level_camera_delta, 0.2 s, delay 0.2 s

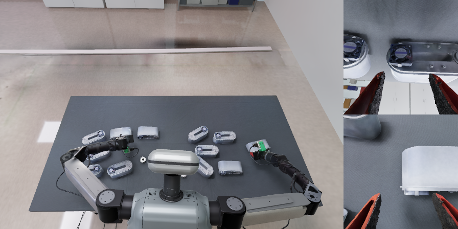R 587 1216 532, -15 80 58, 97 -1 26, 58. L -287 1216 637, -10 80 60, -98 1 -18, 57. Camera 1303, 2 82 57, 100 -2 0

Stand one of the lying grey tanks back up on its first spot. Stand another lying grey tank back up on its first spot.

R508502495498500500501 L506502498500501500501
